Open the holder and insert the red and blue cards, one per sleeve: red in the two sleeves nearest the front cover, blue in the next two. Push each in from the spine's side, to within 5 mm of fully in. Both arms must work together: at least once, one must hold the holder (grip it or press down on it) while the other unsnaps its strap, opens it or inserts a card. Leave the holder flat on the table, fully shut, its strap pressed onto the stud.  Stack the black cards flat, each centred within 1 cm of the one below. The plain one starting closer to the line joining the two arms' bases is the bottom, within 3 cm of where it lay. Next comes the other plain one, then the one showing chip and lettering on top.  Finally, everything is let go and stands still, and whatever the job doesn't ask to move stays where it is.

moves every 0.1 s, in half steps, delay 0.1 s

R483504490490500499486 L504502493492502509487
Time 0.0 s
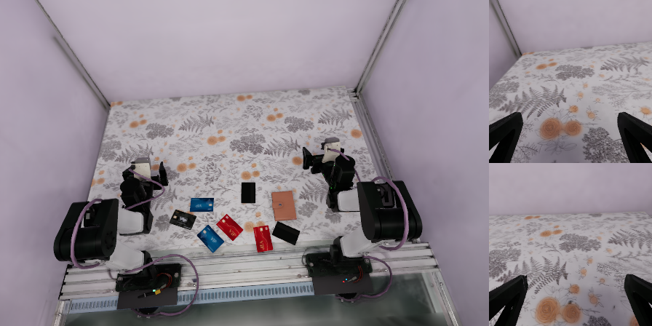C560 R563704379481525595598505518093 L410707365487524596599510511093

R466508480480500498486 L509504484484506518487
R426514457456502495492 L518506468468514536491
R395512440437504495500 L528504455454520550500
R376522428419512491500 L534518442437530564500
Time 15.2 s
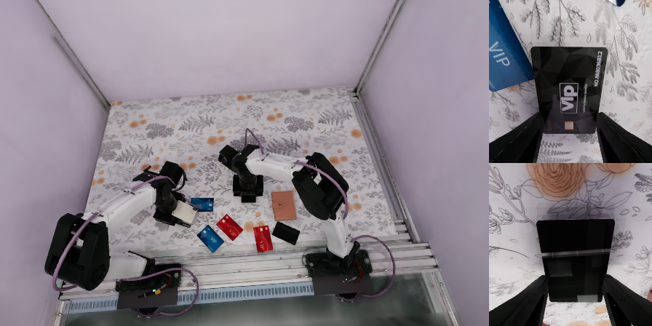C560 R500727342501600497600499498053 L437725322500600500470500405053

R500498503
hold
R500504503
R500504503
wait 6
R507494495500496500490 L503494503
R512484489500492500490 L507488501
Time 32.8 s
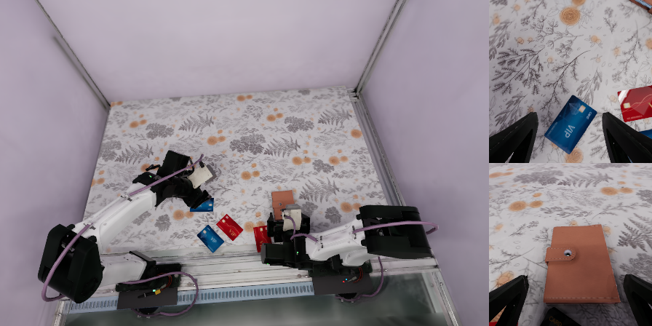C560 R531722323494548588600500506092 L463709339542586530559499419064

R511500502
R510502501
R507504498
R504504498
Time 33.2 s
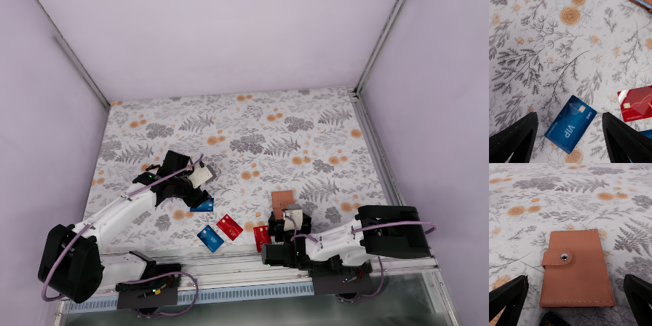C560 R532721323495546589600500505092 L463709339542586530559499419064

hold
hold
hold
R497512506
R496520510
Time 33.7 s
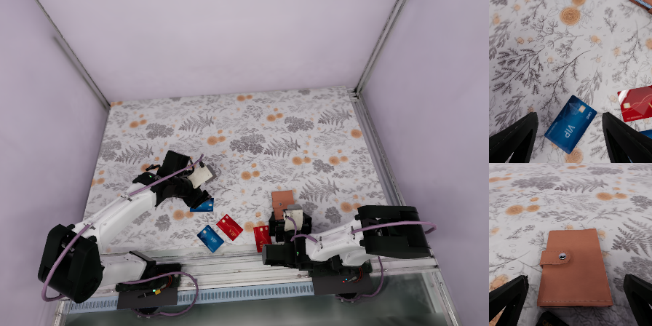C560 R533721323496546589600499505092 L463709339542586530559499419064

R496518510
R492516509
R487514505497498506500
R489518503
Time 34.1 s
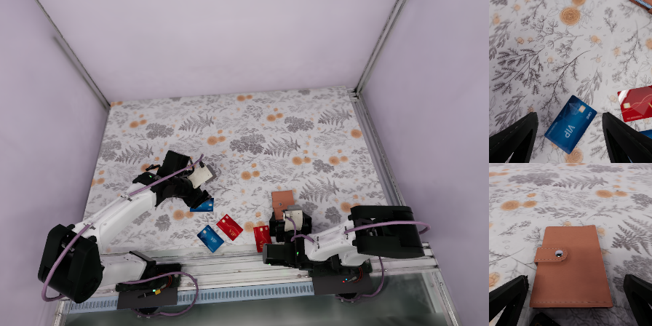C560 R533724324496545589600497506092 L463709339542586530559499419064

R492522503
R492518503
R492516503
R489512503
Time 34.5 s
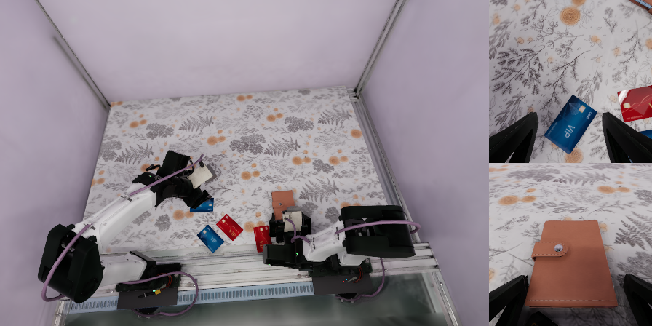C560 R534727324496545589600497506092 L463709339542586530559499419064

R490512502
R492510503
R493510502
R494508503
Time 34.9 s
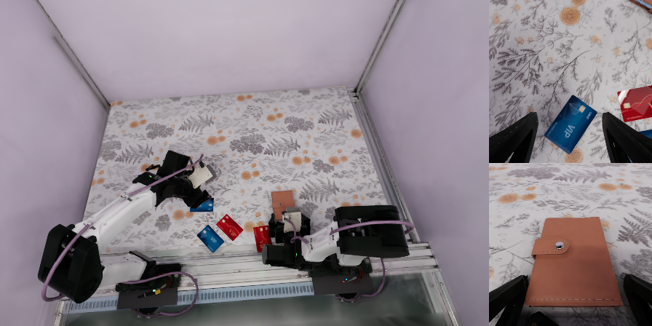C560 R533728324495545589600497506092 L463709339542586530559499419064

R494506503
R494506503
R494504503
R494504503
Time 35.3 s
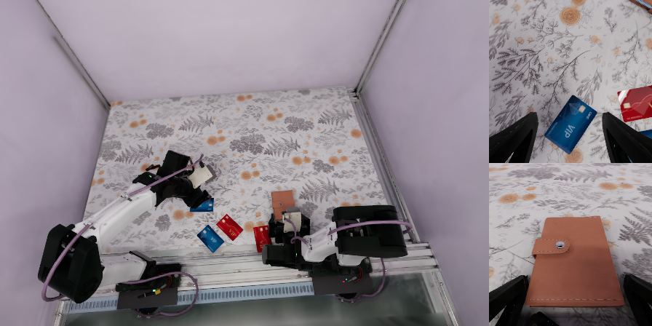C560 R533728324495545589600498506092 L463709339542586530559499419064

R496504502
R496506499
R497506497
R497504497
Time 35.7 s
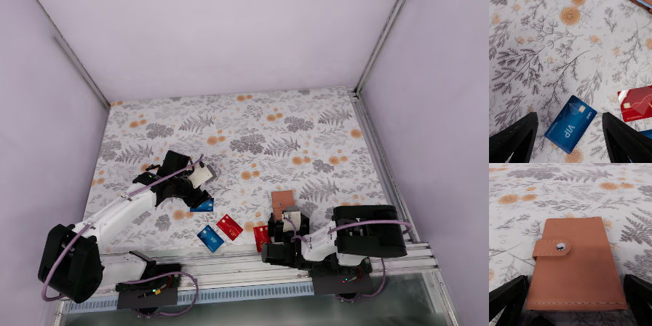C560 R532728325495545589600499506092 L463709339542586530559499420064

R500504497
hold
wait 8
R501502499499500499476 L500498500500500500474
R500502500499500499476 L500498500500500500474
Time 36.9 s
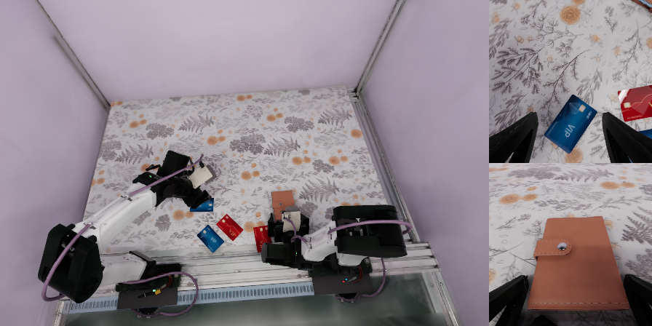C560 R532728325495546589600500506088 L463709339542586529559499420060

R501502501500500497484 L501498501500500500483
R503502500500500497492
R501502499500500497492
R501502499500500497492 L500498503
L500496503
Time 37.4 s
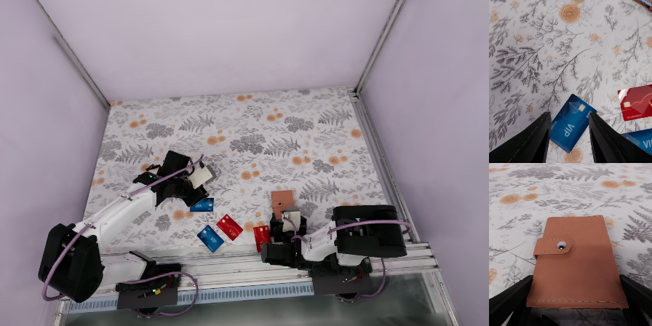C560 R532728325494546589600500506076 L463709339541586529559498420039

L500496503
L500496503
L501496501
R503498500 L500496503
R503494500 L500496503
R499484507500496497490 L502496504
R492474515499494499490 L502496504
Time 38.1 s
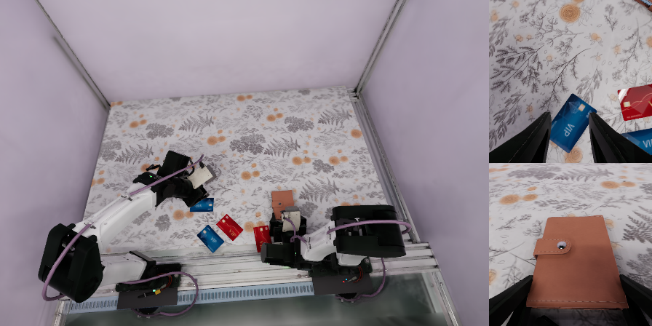C560 R532728325495546589600500506076 L463709339541586529559498420039

R474472538500482500490 L521502516503500497500
R458474562503472500490 L538508529505500494500
R439476579507462504490 L576520559509500490500
R418474585509454505490 L607524584516500482500
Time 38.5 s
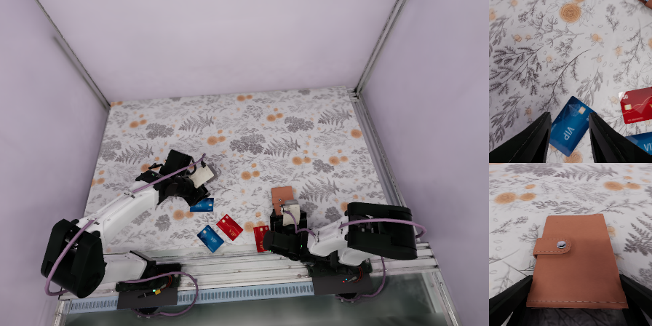C560 R532728330493550586599497510076 L465711340541587527560497420039

R401472588510444507490 L630522604523498478500
R397470590512440505490 L634516614527496473500
R394468593512436505490 L621506607530496470500
R391468590510434504490 L608500598531496469500
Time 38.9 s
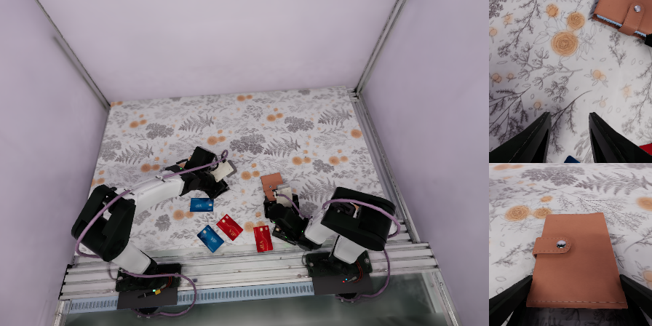C560 R524728344479551584597499524076 L481720351546584529558496419039

R398470583510436504490 L589496583531496469500
R405472575511440502490 L578494571530496470500
R419478556512450505490 L565488559527498473500
R500500500500500500490 L500500500500500500500
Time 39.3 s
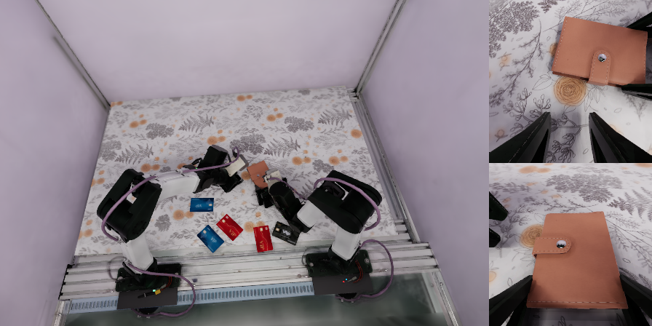C560 R516729355464552578591500542076 L492725360553577536559497420039

R500500500500500500490 L500500500500500500500
R526502478499512499490 L497496494
R519500485499510499490 L507486501
R517500494500510500490 L504486504506502497500
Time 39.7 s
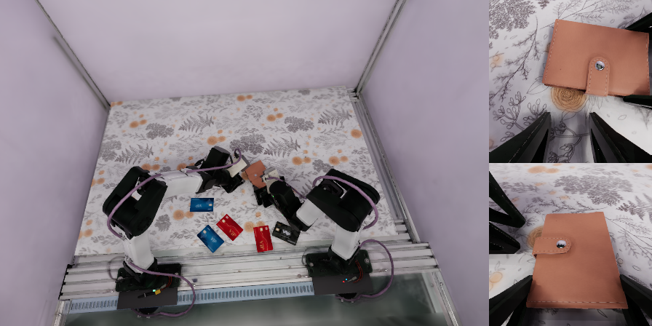C560 R514729356460551576589500546076 L493728360553577535560496420039

R517500494500510500490 L504486504
R517500494500508500490 L504486504
R517500494500508500490 L504486504
R515500495499508499490 L504486504
R511502497499506499490 L503486506
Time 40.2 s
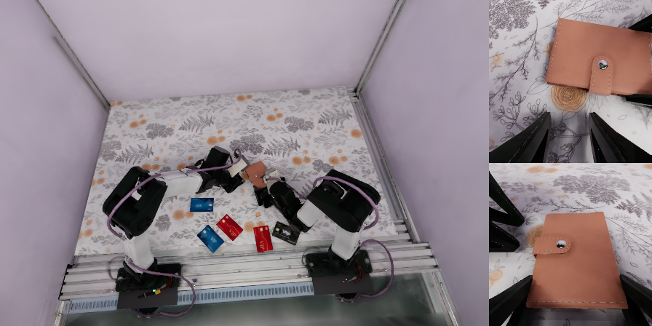C560 R514729355461551577589500545076 L493728360553577535560496420039

R508500500 L504486504
R507500501 L504488504
R506502503 L503492503
R504502501
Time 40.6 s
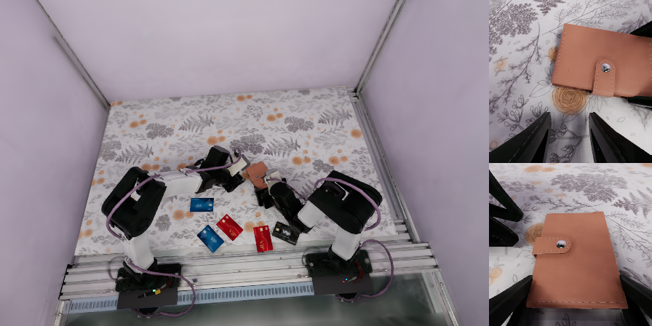C560 R515728354462552577590501544076 L493726361554576537559497420039

R503502503
R503500503
R503500503
R503498503 L498496496
R503494503 L497492494500500500500
R502484504 L494478492503500497500
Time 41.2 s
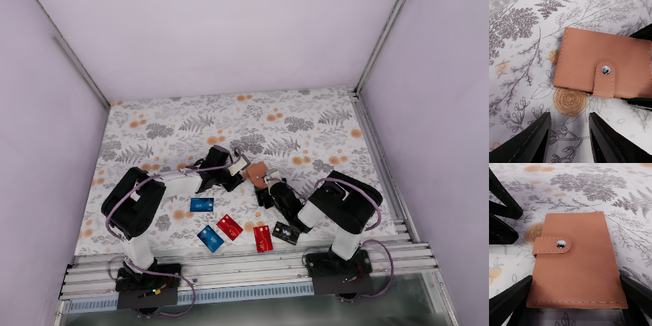C560 R515728354462552577590501544076 L494726361554575537559497419039

R499474504 L488468489504500496500
R491470510503496503490 L488466486504500496500
R478468518506490505490 L488470484501500496500
R462470530510484507490 L494488492500500497500
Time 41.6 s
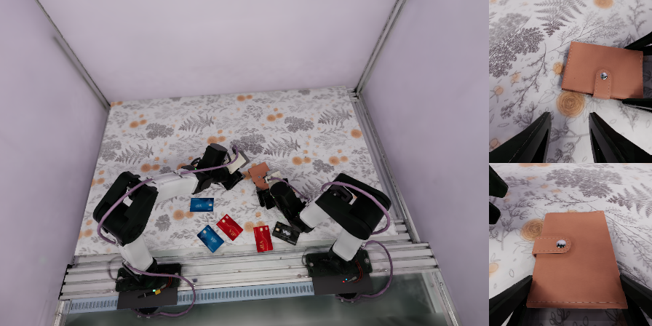C560 R517728353465555576591499542076 L494718361557571541559499419039

R448470539513476509490 L500504494498500496500
R438470544515470511490 L506518503497500497500
R430470547516466512490 L512522508498500496500
R431472537517466510490 L516526512500500494500
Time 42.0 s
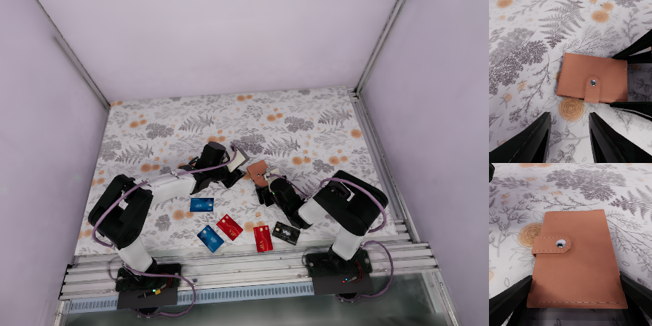C560 R516729357463555575589500545076 L494714362559568543559500419039

R435478530517468510490 L522530515500500494500
R446482521516472509490 L520532513
R454484515515476508490 L516530512
R461484510510478507490 L513522509
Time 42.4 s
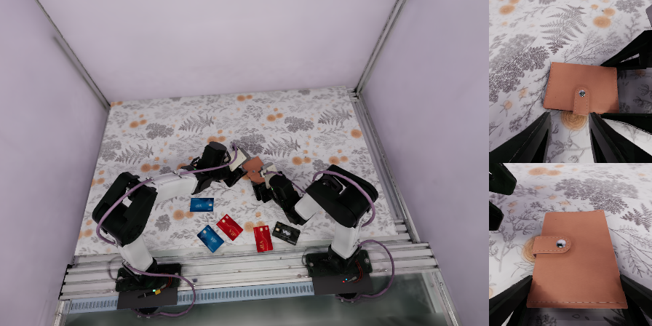C560 R512729360458552574587500550076 L496716364560566545559501419039

R462484509509480505490 L512516508
R465484509509482505490 L510516507
R464484507509482505490 L507520504
R466484507509482505490 L509520502
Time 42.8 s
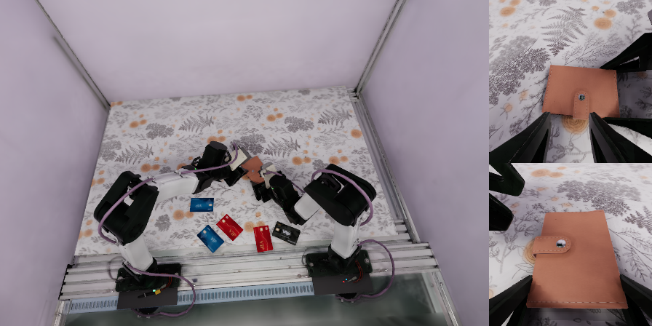C560 R512728361456551574586500551076 L496716365560566545559502419039

R468484506507484504490 L507522504
R472484504507486504490 L506520503
R475484504506488505490 L504512498
R483484504504492504490 L504502498
